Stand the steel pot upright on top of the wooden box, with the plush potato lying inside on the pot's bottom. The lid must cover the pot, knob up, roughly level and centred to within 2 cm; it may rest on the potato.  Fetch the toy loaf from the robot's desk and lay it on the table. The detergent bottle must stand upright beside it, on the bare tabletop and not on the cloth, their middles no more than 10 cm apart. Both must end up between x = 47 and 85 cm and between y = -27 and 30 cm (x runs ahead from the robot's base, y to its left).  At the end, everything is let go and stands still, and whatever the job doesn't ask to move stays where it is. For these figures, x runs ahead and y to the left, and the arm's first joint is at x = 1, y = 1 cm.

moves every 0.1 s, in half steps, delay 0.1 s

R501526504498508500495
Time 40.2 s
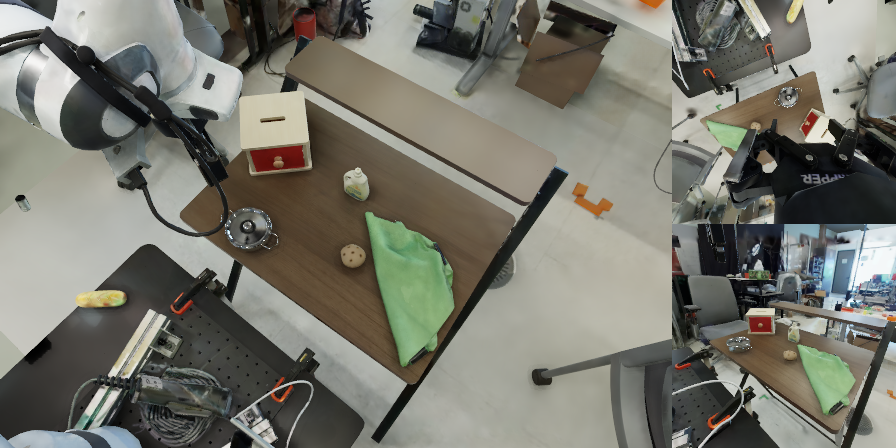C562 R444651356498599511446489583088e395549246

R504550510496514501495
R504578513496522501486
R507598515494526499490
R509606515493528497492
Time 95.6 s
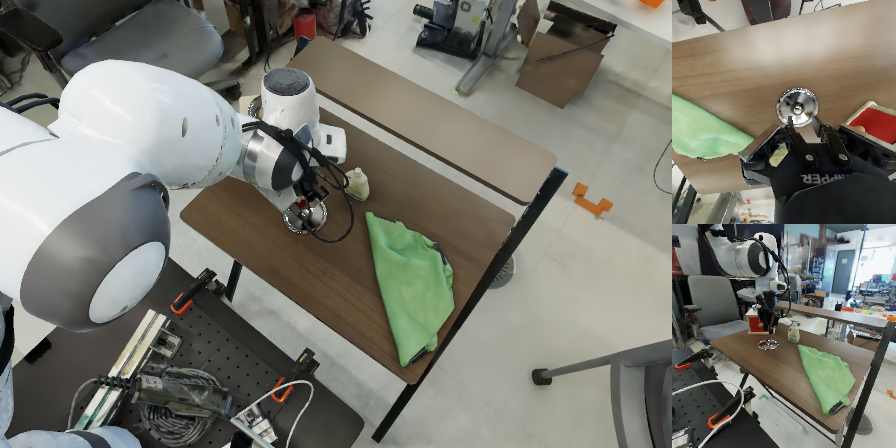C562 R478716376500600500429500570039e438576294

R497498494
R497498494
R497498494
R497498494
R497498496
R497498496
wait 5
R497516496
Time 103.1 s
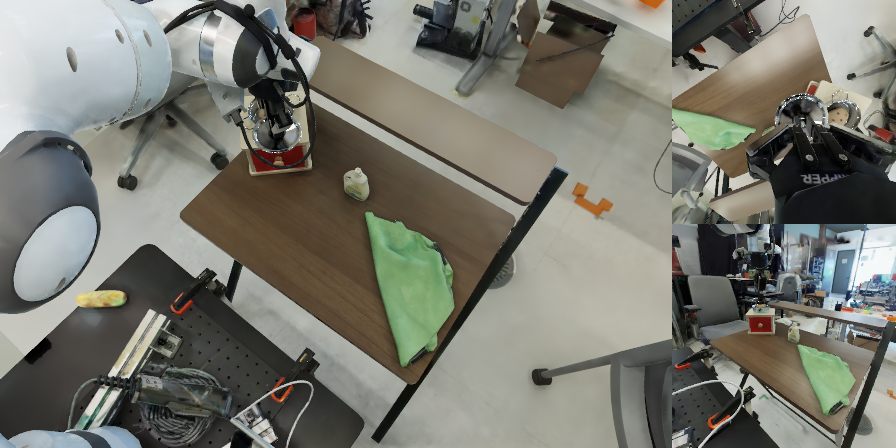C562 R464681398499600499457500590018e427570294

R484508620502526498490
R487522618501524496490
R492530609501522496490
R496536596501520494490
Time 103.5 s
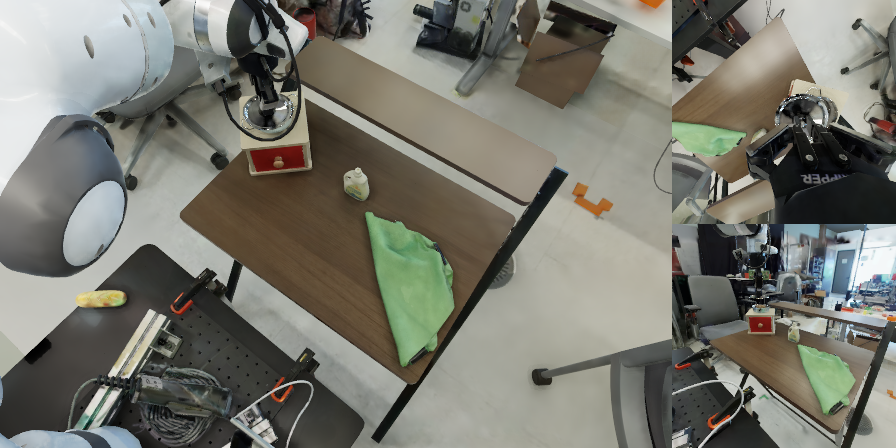C562 R459682411497600500466500594018e427577302

R503532579501518494490
R510536559499514494490
R516536544499510494490
R518534534501508494490
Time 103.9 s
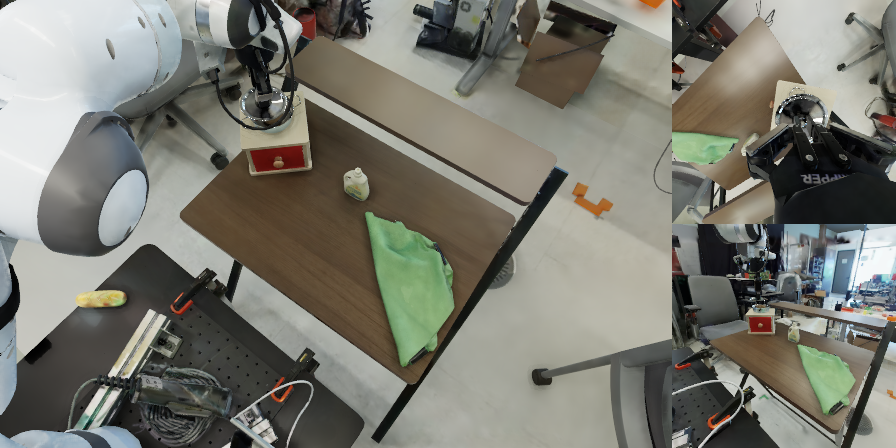C562 R457686418497600499471500596018e428584308

R517530528501508492490
R514526524501506492490
R514524524503506491490
R514524524503506491490
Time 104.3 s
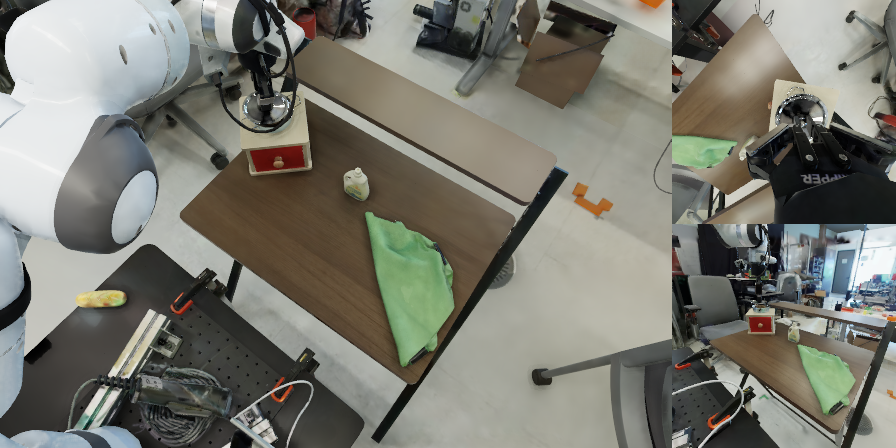C562 R457690419496600498472501596018e428587309

R515526526503506491490
R515524526505504491490
R515520528505504491490
R515514528505504491490
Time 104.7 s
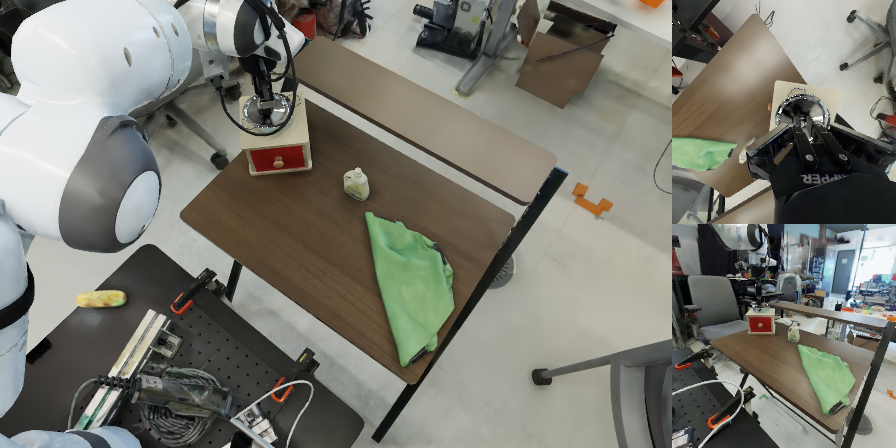C562 R457692418496600498473501596018e428588310

R517510528505504491490
R517508528505504491490
R516508526505504491490
R512510522505504491490
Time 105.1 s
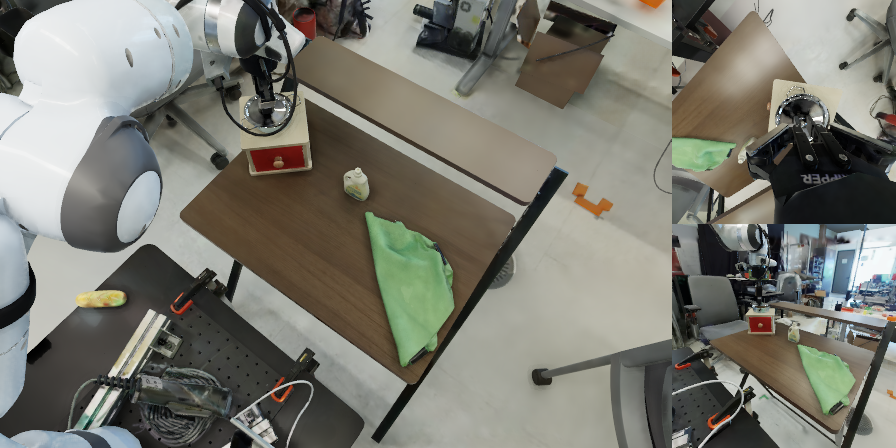C562 R458692419497600498473501596018e428588311

R509508515503502493490
R505504507
R505500503
R504498499
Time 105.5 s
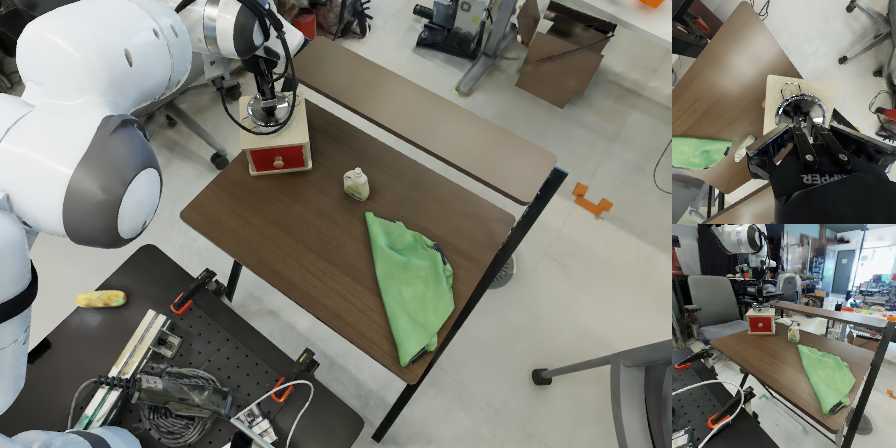C562 R459694422500600500474500597018e428590312

R502498498
hold
R499500496
R499500496
R499500496
R499500496
R499500496
R499500496
R499500496
R499500496
R497500496
R497500496
R497500496
R497500496
R497498496
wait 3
R498498498500500500520
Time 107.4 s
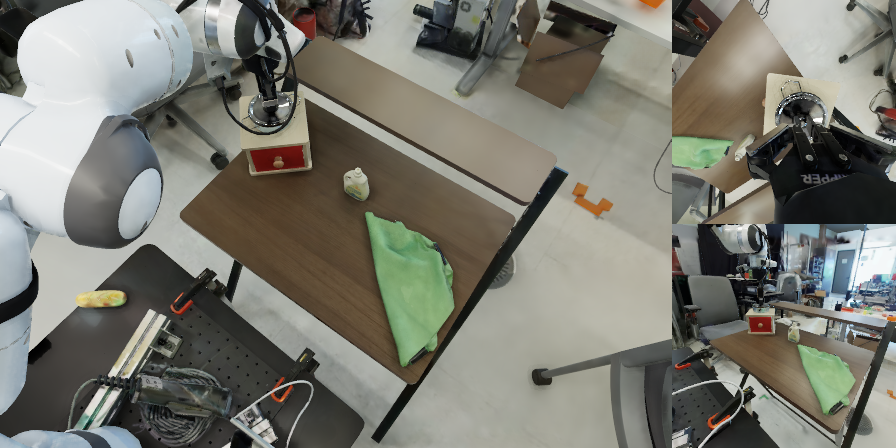C562 R459694422500600500475500597017e428590312

R498498498500500500520
R500498498500500500520
R500498498500500500512
hold
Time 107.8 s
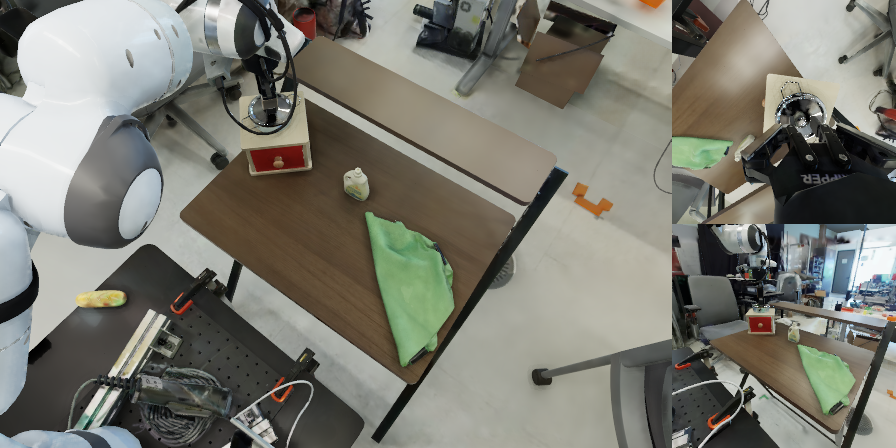C562 R459694422500600500475500597038e428590312

hold
hold
hold
hold
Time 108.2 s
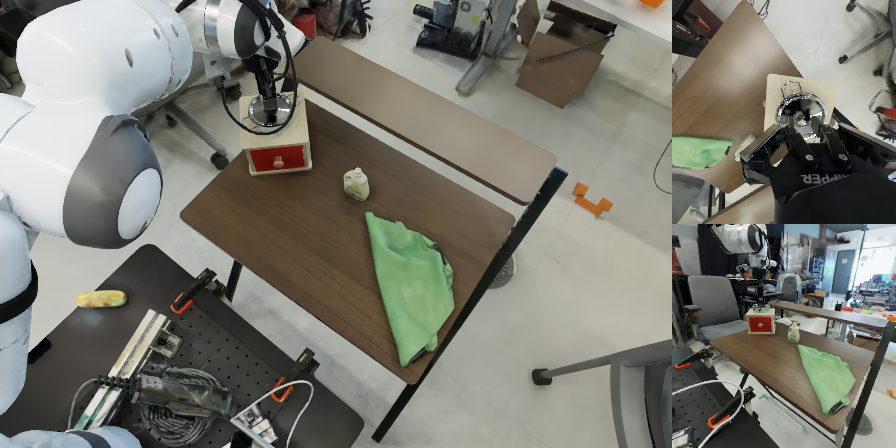C562 R459693422500600500475500597038e427589311

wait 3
R500472500
R498444498
R473416472
R448400442498504500500
R430418421496506501500
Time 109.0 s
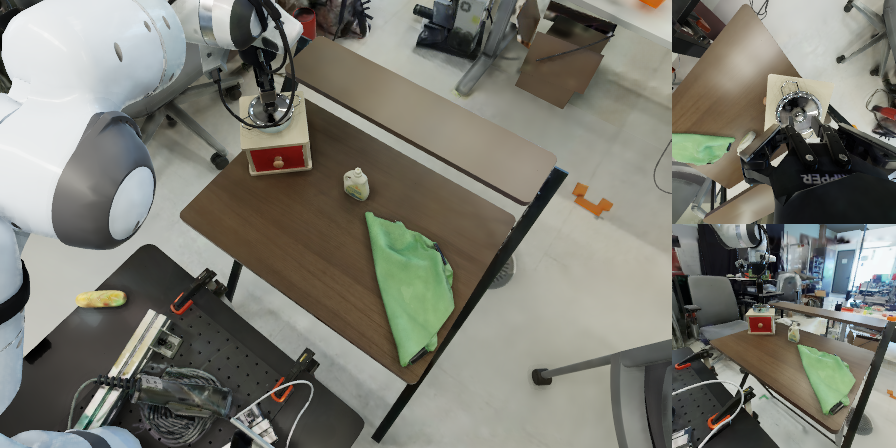C562 R457685421501600501474499597038e426584308

R422438408496508501500
R423460403496508503500
R440478423498506502500
R443486428500508502500
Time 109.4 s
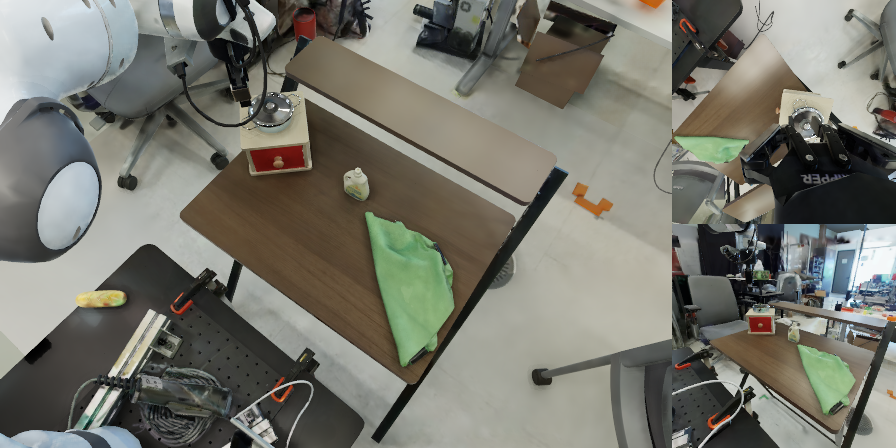C562 R447676409501600499475501597038e421572299

R440490433502508502500
R433488430502510502500
R442488445502508502500
R440486443505508503500
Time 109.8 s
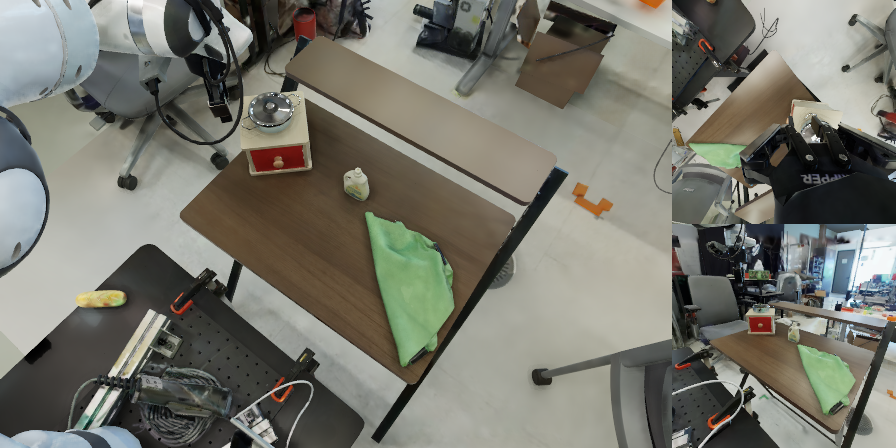C562 R439676399501600498477503597038e417565291

R437486442505508503500
R434486436505510503500
R445488448504508501500
R442488447504508501500
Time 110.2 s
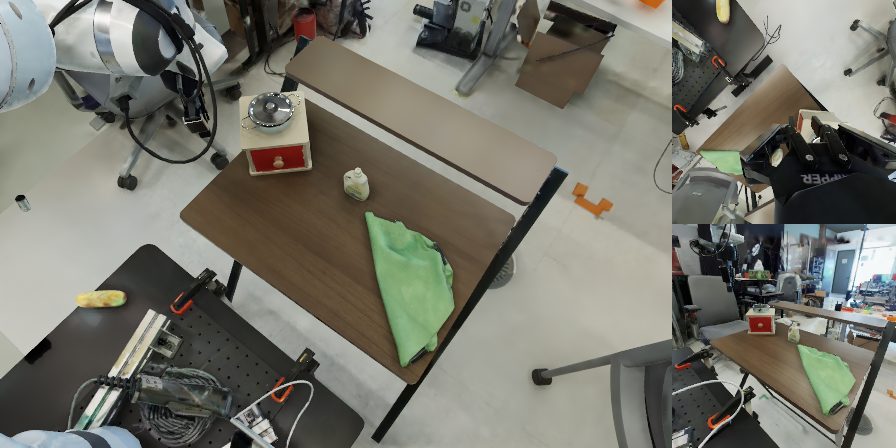C562 R430675390501600498479503598038e413559284

R438490446505508503500
R433490442505510503500
R444490455505508503500
R444490455507508503500
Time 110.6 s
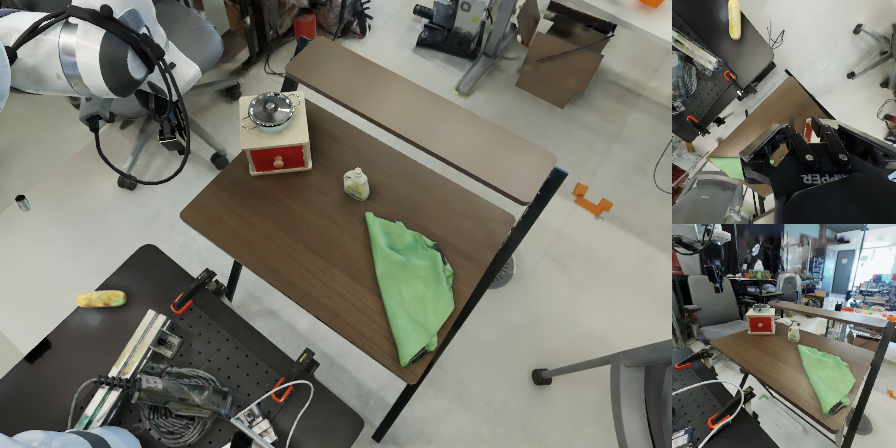C562 R422675380501600497480503598038e409555276

R439492451507510503500
R434494446507510503500
R444492459507508503500
R442492457507508503500
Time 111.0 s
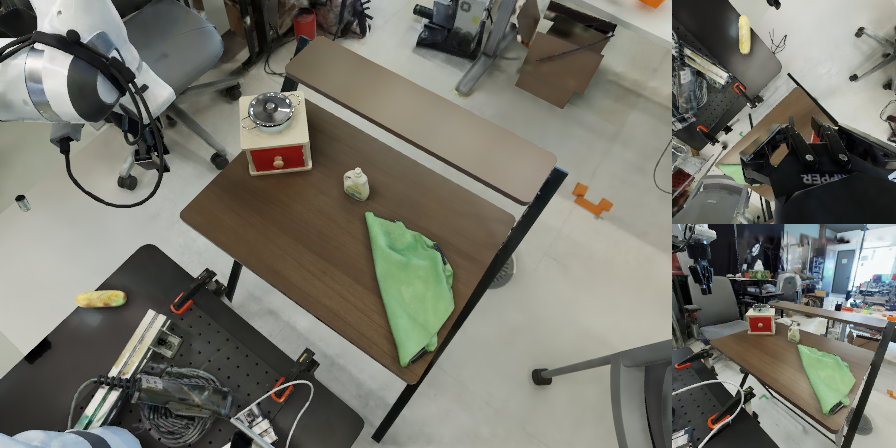C562 R414677371501600497482503598038e405552269

R440494455507508503500
R433496450507510503500
R441494463507508503500
R439496462507508503505
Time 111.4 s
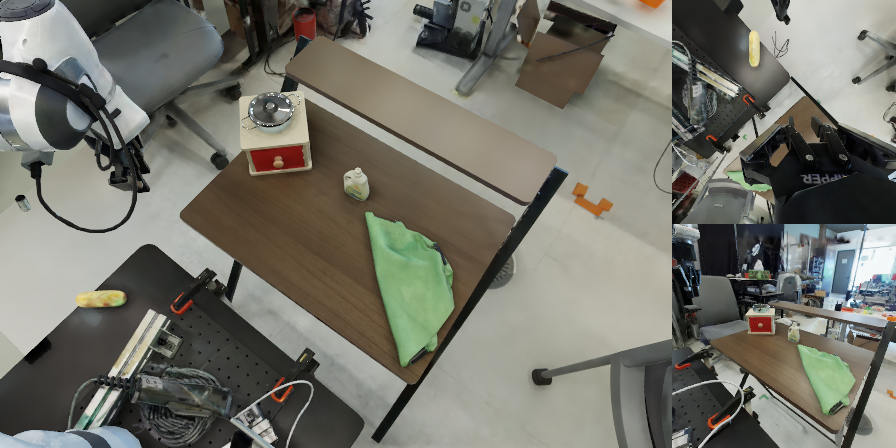C562 R406678361502600497484503599038e401551262

R436498460507508505505
R432502455507510505500
R442498467507508503500
R442500467507508503500
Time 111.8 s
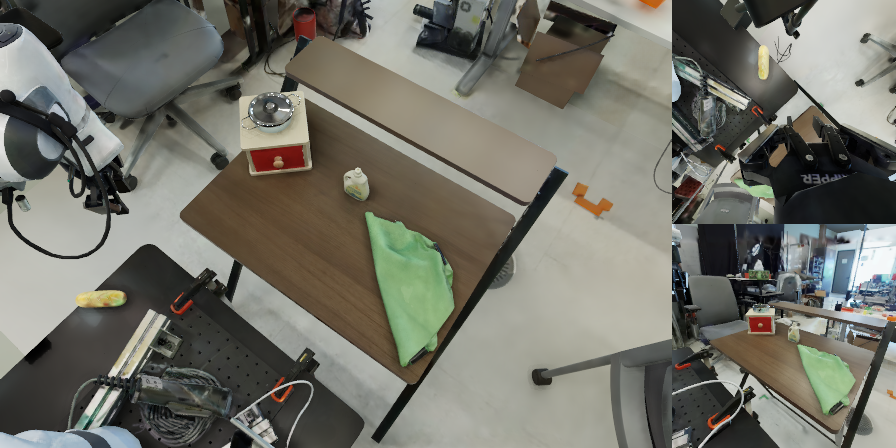C562 R398681352502600497486503599042e398550255

R437502466507508503500
R431508461507508505500
R438504472507508505500
R438508472507508505507
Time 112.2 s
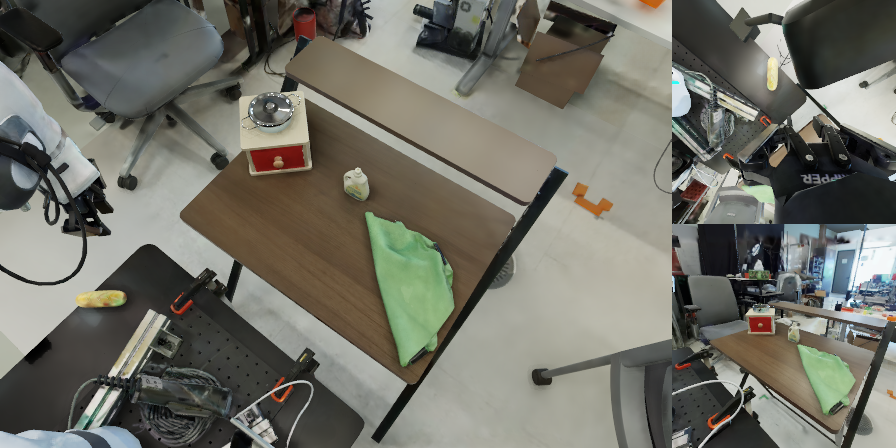C562 R392684344502600497487503599042e395549250

R436514470507508505507
R429520465507508505505
R437516476507506505500
R437522478507506505500
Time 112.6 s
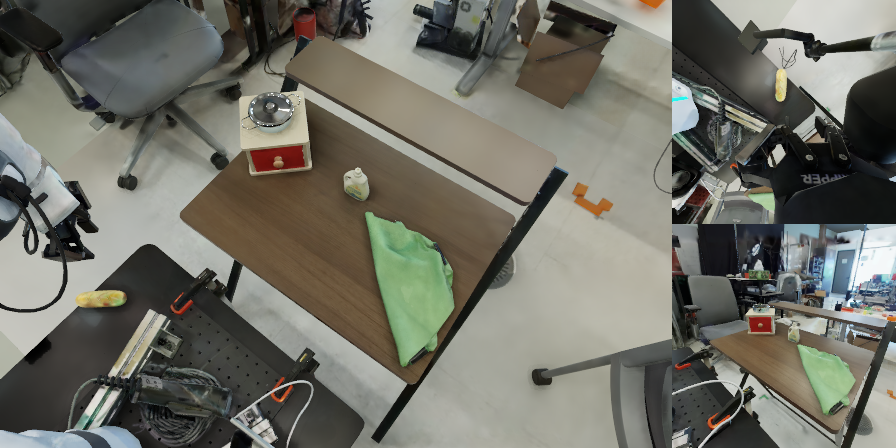C562 R384690335502600497489503599049e393549247

R438528480507508505500
R433538477505508505500
R439532486505508505500
R442544492503508506507
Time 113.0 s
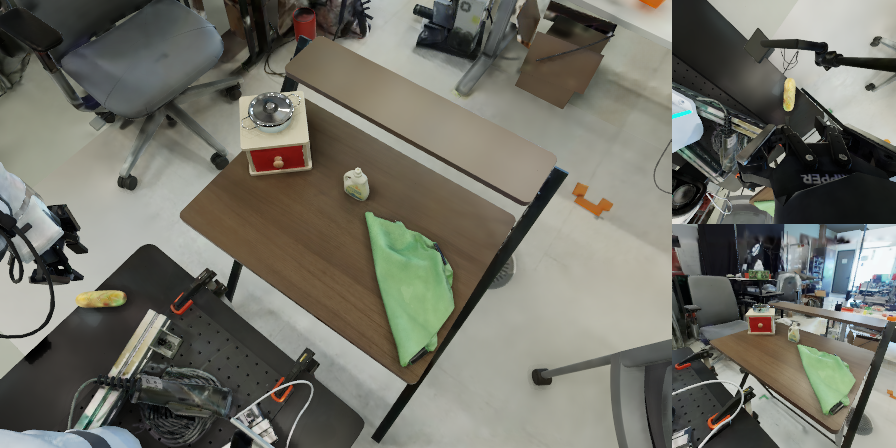C562 R379696328503600499491502600049e392550247

R443552499503508508507
R446556503501506508506
R449554509501506508500
R456544514499506508500
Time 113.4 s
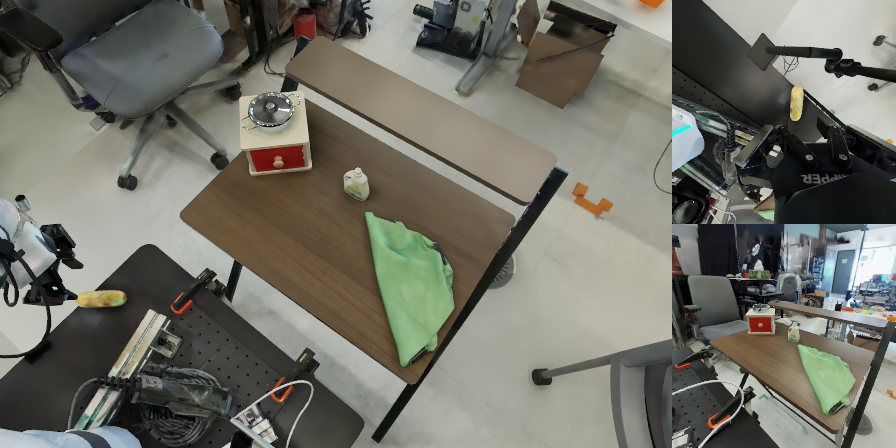C562 R375704323503600500493501600056e392550252

R461538521501506508500
R466532526501506508500
R468528530501506508500
R470524529501506508500
